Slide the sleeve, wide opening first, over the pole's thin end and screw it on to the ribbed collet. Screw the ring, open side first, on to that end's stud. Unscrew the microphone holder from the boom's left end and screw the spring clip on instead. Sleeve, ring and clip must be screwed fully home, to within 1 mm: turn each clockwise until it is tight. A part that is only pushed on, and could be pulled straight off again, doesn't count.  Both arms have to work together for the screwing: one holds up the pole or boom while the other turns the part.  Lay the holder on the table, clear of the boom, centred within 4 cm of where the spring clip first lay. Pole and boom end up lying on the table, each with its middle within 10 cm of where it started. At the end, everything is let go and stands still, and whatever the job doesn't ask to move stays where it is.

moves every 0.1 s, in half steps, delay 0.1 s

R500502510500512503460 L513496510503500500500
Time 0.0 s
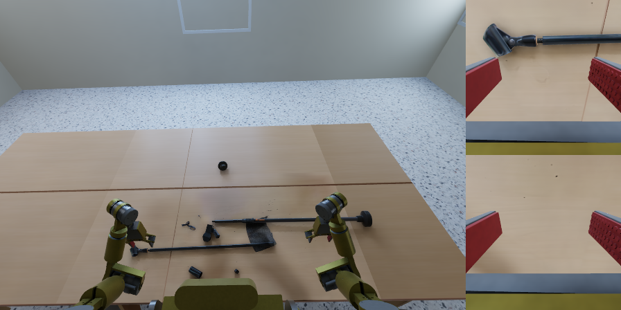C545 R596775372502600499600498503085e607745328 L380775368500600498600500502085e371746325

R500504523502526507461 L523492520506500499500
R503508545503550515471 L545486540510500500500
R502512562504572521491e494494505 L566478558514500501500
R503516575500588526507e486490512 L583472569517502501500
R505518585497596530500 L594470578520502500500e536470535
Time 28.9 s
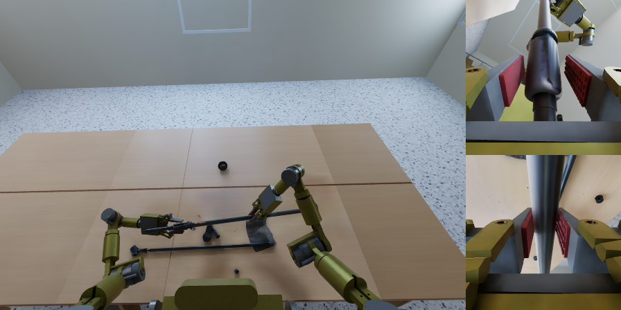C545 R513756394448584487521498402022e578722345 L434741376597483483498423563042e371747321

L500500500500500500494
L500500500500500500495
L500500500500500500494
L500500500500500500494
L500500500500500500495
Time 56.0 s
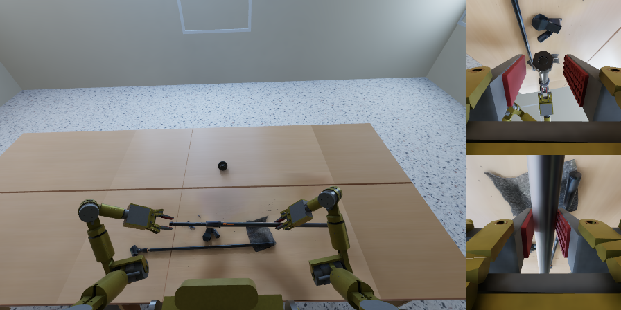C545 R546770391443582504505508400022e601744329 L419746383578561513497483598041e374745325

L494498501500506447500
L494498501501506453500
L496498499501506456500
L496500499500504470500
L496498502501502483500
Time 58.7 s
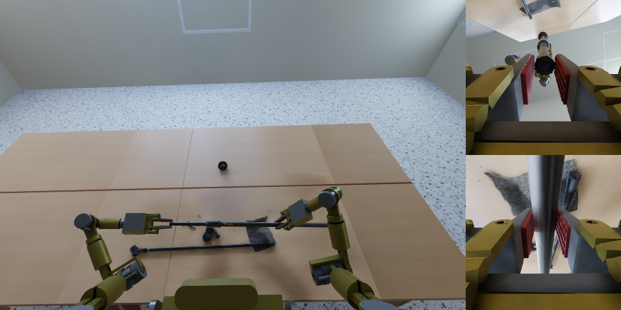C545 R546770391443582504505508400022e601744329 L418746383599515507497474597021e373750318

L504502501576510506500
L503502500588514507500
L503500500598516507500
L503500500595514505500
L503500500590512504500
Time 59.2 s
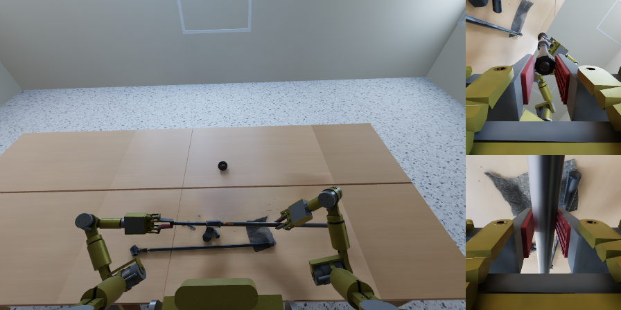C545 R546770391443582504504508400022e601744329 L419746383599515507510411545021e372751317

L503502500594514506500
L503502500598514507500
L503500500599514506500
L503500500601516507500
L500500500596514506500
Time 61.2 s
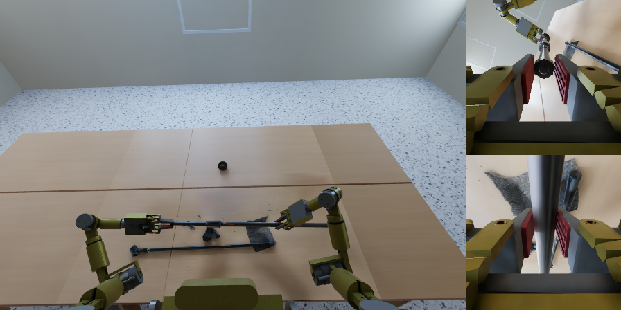C545 R546770391443582504505508400022e601744329 L419747383599515506489589456021e369751315

L494500501
hold
hold
hold
L500500500507502500500
L500500500514502501500
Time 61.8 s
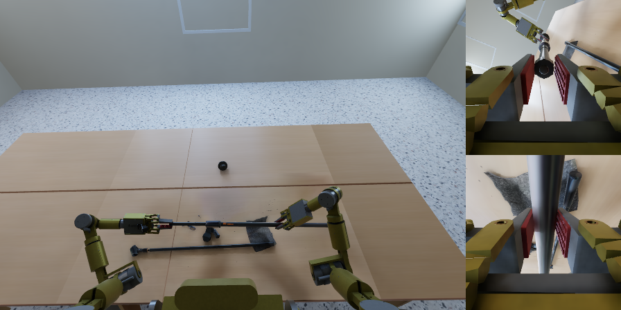C545 R546770391443582504505508400022e601744329 L418747383599515506489590457021e368751315

L500500500527504501500
L500500500539506502500
L500500500543506503500
L500500500545506504500
L500500500532504502500
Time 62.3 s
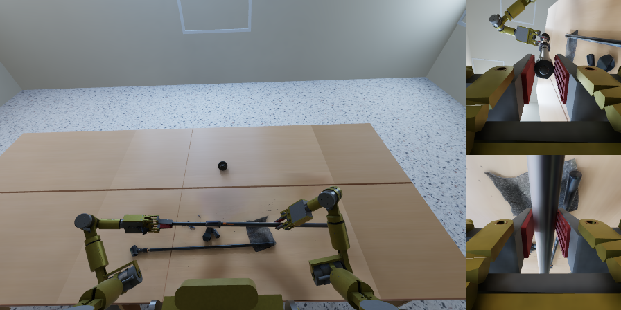C545 R546770391443582504505508400022e601744329 L418747383599515506486598489021e368751315

L500500500520504500500
L500500500509502502500
hold
hold
hold
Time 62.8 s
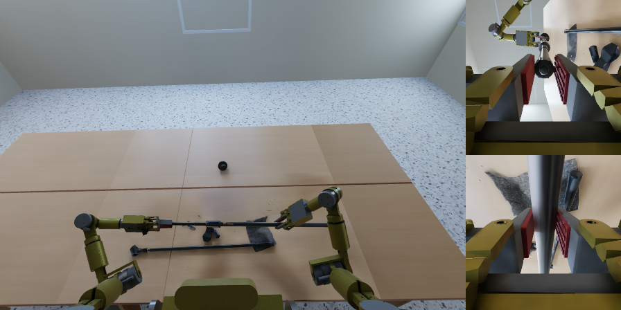C545 R546770391443582504505508400022e601744329 L418747383599515506485599501021e368751315

hold
R512504507500500497490 L500500500501500498521
R526508512501502496490 L500500500501500498521
R554514524505502494490 L498500499499500502516
R579522535505504491490
R595528543503508490490 L486498499
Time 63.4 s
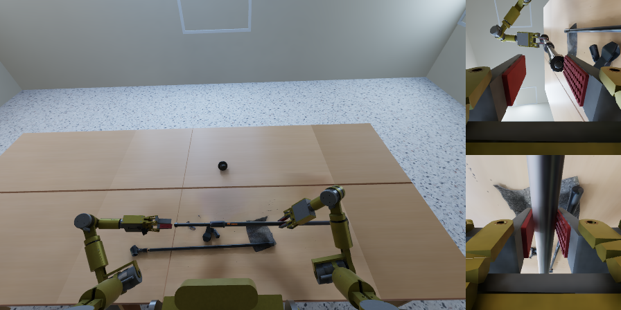C545 R554772395446584505505510401022e605743330 L418747383599515506485599502041e368751315

R605530548504508488490 L473498499
R607530547505508486490 L482506501494498511500
R607530547504508488490 L495514504491498518500
R598534543505506491490 L530530508486496532500
R589538538505506491490 L558542510480494545500
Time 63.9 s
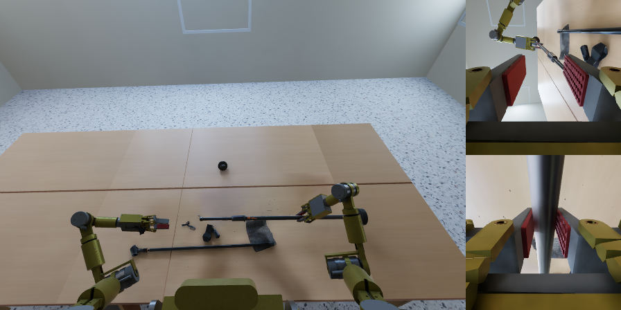C545 R581781407456589513501514401022e617738330 L416749383596525507475597496041e366749317

R559546522502506494490e509500495 L574546509481492548500
R530550510500504497490e496510492 L580548511479490550500
R512548504 L587552512481490554500
R501544498 L590554511482488557500
R500534497 L587548512484486553500
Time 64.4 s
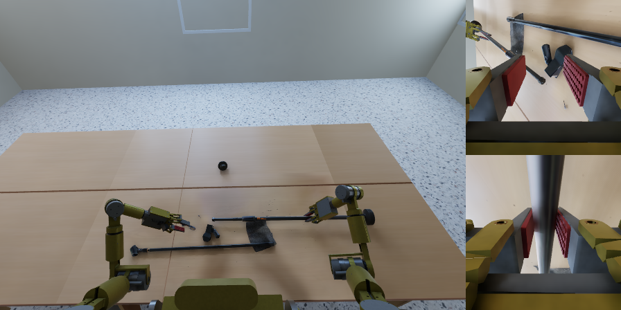C545 R593793412460590515499516401022e620738328 L436764387571570505434570472041e378747323

R500526500 L584544512487484550500
R500516500 L587548512488482551500
R500508497 L589550513488482554500
R500504500 L578542510491484548500e572422551
L565532510494486541500e564418544
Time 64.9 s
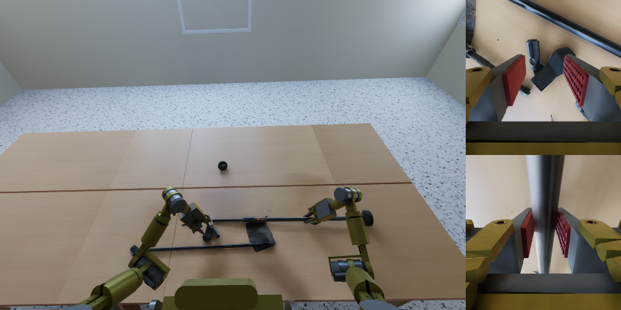C545 R593796413460590517499517402022e619739327 L459778390528596502417525451041e399735336

L540522508497490530500
L529510505499494517500
L515506504500498507500e510470513
Le491484511
L496498502
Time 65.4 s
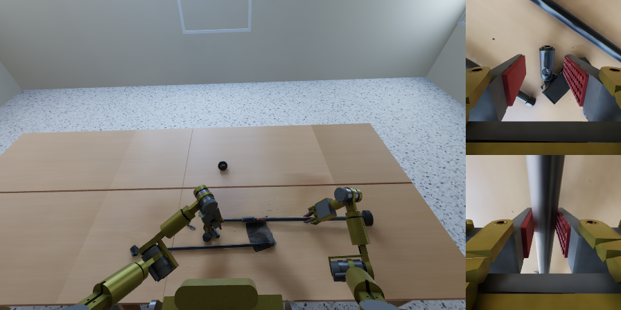C545 R593796413459590517498518402022e619739327 L468783392509600501417508445041e410722342

hold
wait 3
R500502500500500500524 L500506500
R500502500500500500524 L501512498
R501500498500500500522 L501530496500502503500
R501498498500500500506 L500546497e480498507
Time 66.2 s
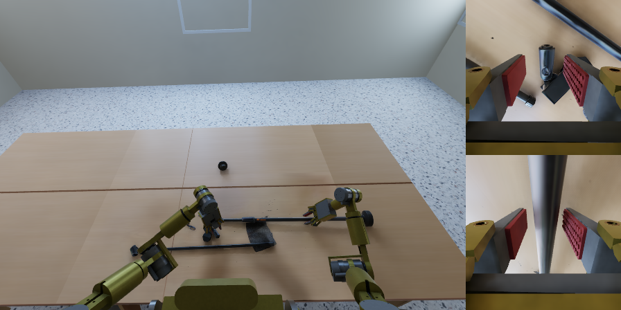C545 R593797413459590517498517402042e619739327 L468784392508600501417508445041e409722342

R507484498 L502550497e474498508
R514472495 L496548499
R520454493 L498540499
R529440489 L501532498
R529444492 L501518498
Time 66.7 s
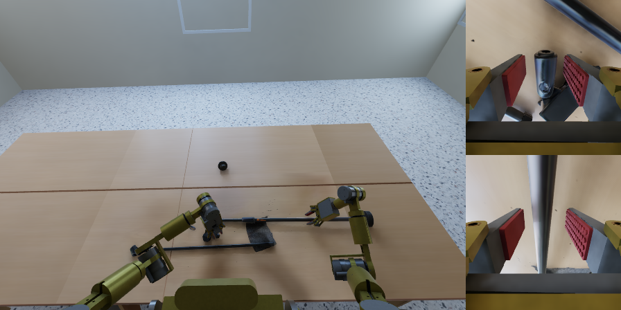C545 R595790411459590515499516401044e621738328 L469796391508600501417507445041e406724342

R525450494 L500508500
R518464496 L500504500500500500460
R514476498 L500502500500500500460
R507488498 L500500500500500500472e495492506
R503496500 L500500500500500500477e495492506
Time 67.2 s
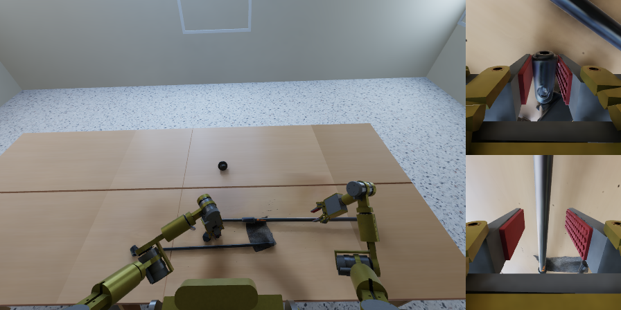C545 R600780409459590515499517401044e624734329 L469798391508600501417507445024e406725342

L497500500500500500477
L500500500500500500477
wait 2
R485500496500500500495 L500492500
R470502492500500500495 L500482500
R438502485 L496468502
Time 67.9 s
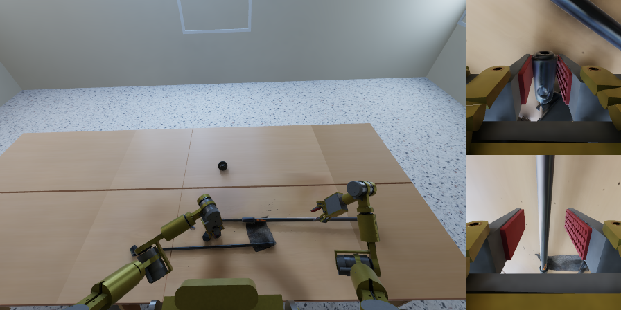C545 R599779409459590517499517402041e623735329 L468797391507600501416507445024e405724342

R410506476 L493454502500496500490
R388508472502496501500 L468454508499478502490
R378508469 L445460516499464502490
R374508466500496503500 L416476524499446502490
R372506467 L395492528499432502490
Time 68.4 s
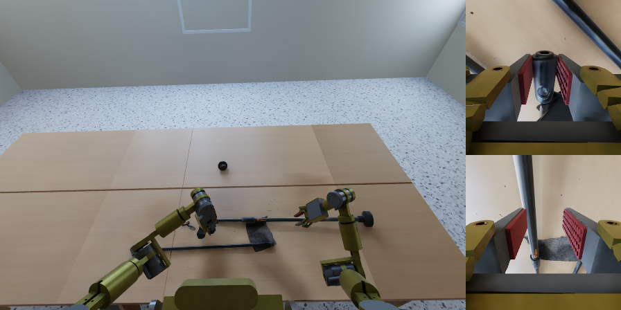C545 R572781402459590517499518402039e610744326 L459787393506600502430505428024e400722344

R372506467500498503500e415534485 L377500532500422503490e421516497
R371506464502496504500e415530482 L367502531500416503490e419514493
R370506465 L369502533502418501490
R373508465 L378502530500422500490
R377506466500496503500 L374504529500420500490
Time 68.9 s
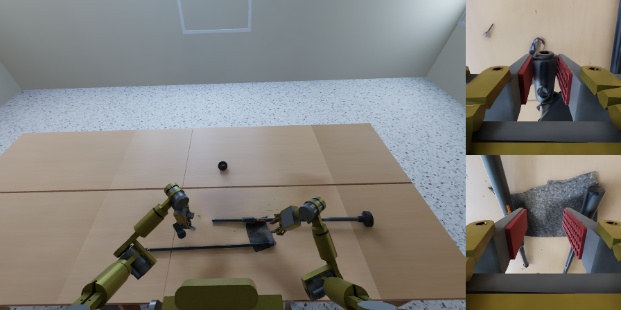C545 R539783393457589516501518402039e591752323 L426786402502600505500505400024e383727342

R383504468 L369504533503416500490
R382506467502496501500e465504493 L389512526503430500490
R374506464e471500498 L414520520503446500490
R377508463502496501500 L446532511502466501490
R376506465 L468542506500482500490
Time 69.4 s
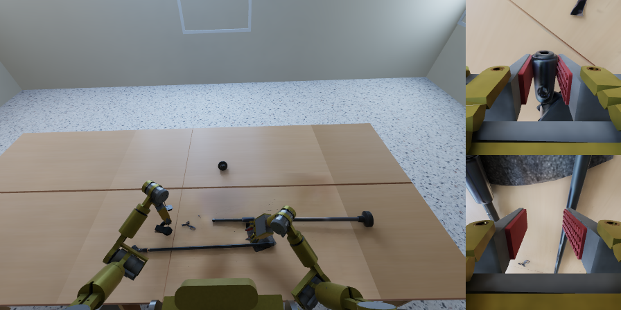C545 R506784385455588517503520402039e577753321 L397789409499600507560507421024e373730338

R374506464500498503500 L486540502500492500490
R373506465500496503500e463482512 L498532499
R386506468e477476523 L501518498
R404506474503496500500 L500510500
R432502483 L500504500
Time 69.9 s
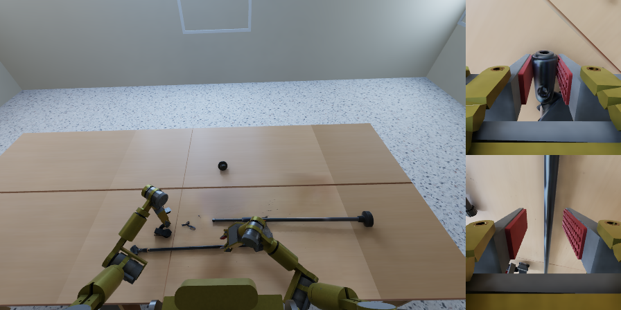C545 R473787376454587516504520402039e565750321 L394797410498600507565507424024e372733336

R458500485
R480500493e510488520
R494500498e520490523
R505502504
hold
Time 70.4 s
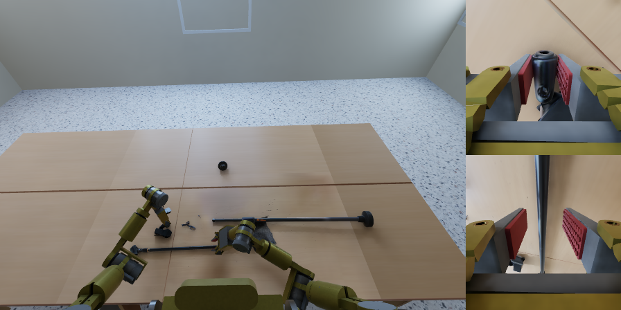C545 R465787373453587516505520402039e562747323 L394798410498600507565507424024e372733336

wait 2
R499504502
R495506504
R489518504
R482528507499502502500e515494514
R481534508e515492517
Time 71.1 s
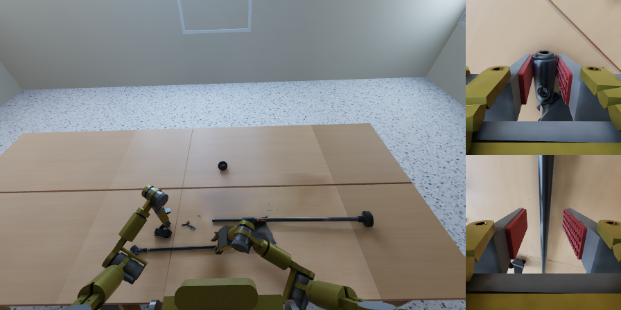C545 R463790374452587516504520402039e562747324 L394798410498600507565507424024e372733336

R484536511
R485530506
R488526503
R490516503
R494506501
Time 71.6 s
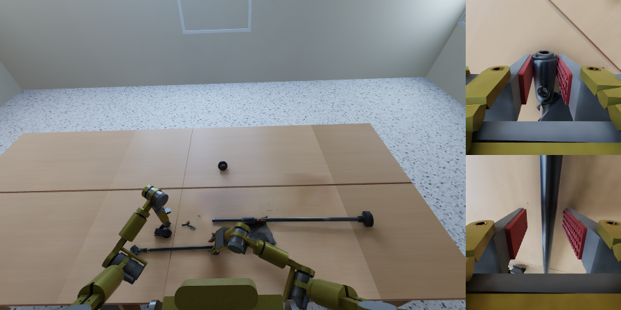C545 R459798377453587516503520402039e563746325 L394798410498600507565507424024e372733336

R497502500502500501461
R498500499502500501461e508498506
R500500497500500500474e507496508
R501502498498500499485
R500500500500500500485
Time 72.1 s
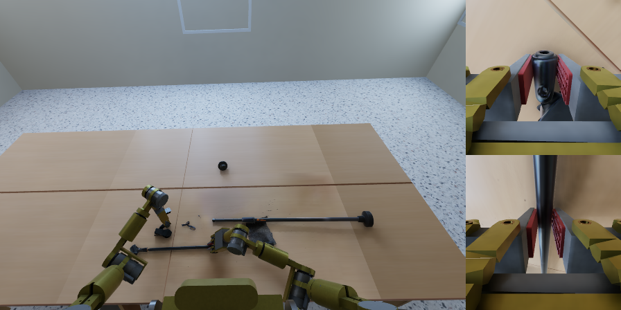C545 R458798376452586517504521402016e563746326 L394798410498600507565507424024e372733336

R502500501500500500485
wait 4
R500494500 L500500500500500500515
R500486500 L500500500500500500515
R500470500 L500498500500500500514
R500456500 L500496500500500500506
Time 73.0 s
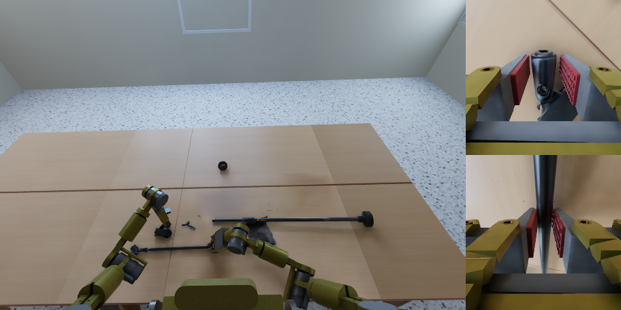C545 R459797376453587516504520402016e563745326 L394798409498600507565507424035e372733336

R497446500 L501480498
R497440500 L501466498
R509442502 L509448495500502497508
R520444503499500502490e521476529 L517434488498502493508
R548444504495498504490e544480534 L536422480497506488506
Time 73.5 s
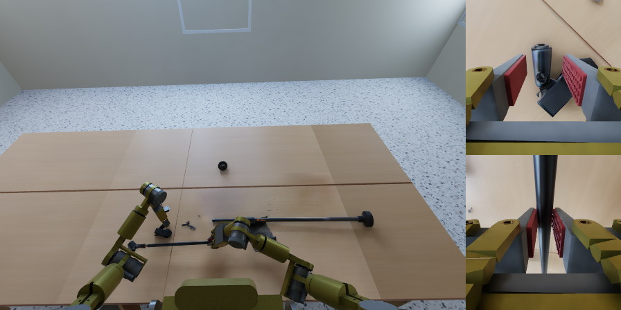C545 R460782376453587515504520402016e563740330 L395789408498600506565506424041e372731338

R574444506492496504490 L552412469497510485500
R589444506489496504490 L561408464496510482500
R598442507489496504490 L569406460494512478500
R599442509490496507490e584478529 L572406459494514478500
R599444506490496507490e585474528 L572406459496512479500
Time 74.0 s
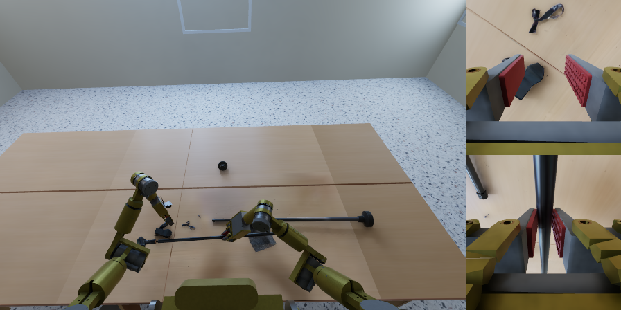C545 R482767376449586505508510401016e577736337 L410765397516599500557491418044e377724342

R605446511489498504490 L571404457497512478500
R602444508489496504490 L570404458497512478500
R601442507489496504490 L570406458497512478500
R599442509488498506490 L571406457497514478500e518460516
R595444508489498504490 L569410460497512478500e505460514
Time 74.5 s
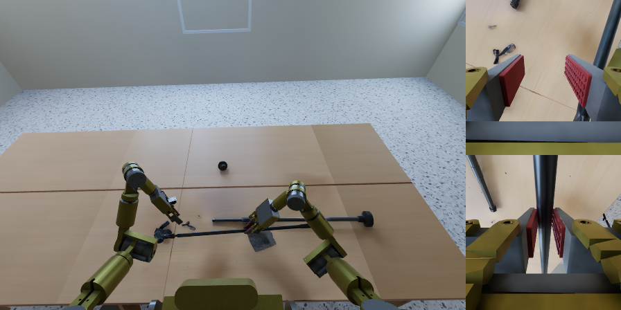C545 R509752377445583492512499401016e595729343 L430740385536593492543476413044e387716346

R592446508489496504490 L561414461499510479500
R595444508489496504490 L565410459499512479500
R599444506489498504490e540462508 L570406455498512476500e510460510
R591448507491498505490e534464506 L563414460499510479500e493464510
R579452505491498505490 L551426466501510483500
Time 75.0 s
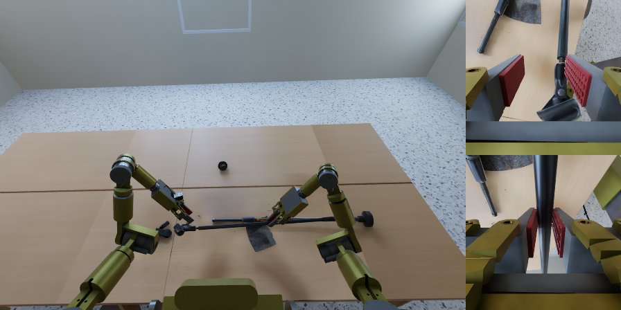C545 R535737378442579481516489402016e607720345 L449715373554583486528466410044e390706349

R556466503493498502490 L537448475500506487500
R535480504 L522468484499504492500e482484504
R516490502 L510484493e475490503
R503496500
hold
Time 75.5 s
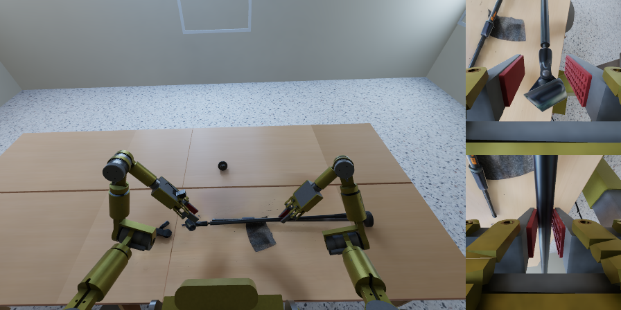C545 R546731378441577477517485403016e613714346 L456705368561577482520464409044e389702350

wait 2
L503506500
L505510496502498501500
L513518493
L519528489e489526494
L521534489e485532493
L523538490500498500500
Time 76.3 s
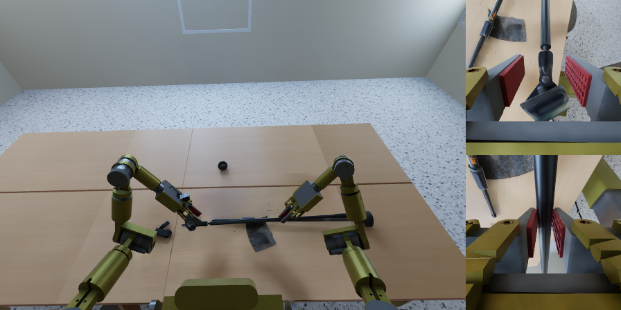C545 R546731378441577477518485403016e613714346 L460709367560578484521465409044e389705350

L522532491
L518526493
L512518497
L507510498e483504499
L504504498500500500460e479498501
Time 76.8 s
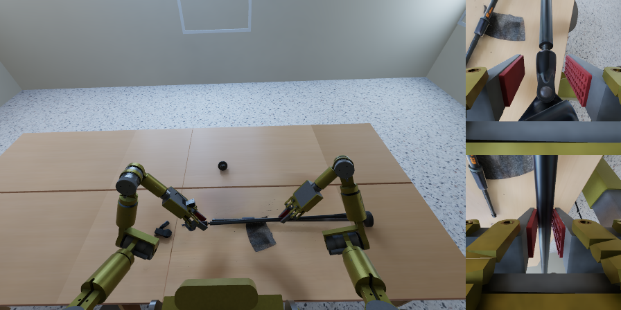C545 R546731378441577477518485403016e613714346 L464716365561578484522465409044e389711348

L499504502502500501460
L500500500502500501469
L500500500500500500480
L500500500500500500480
L500500500500500500480
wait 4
L498500499491498498490
L500500497482496497490
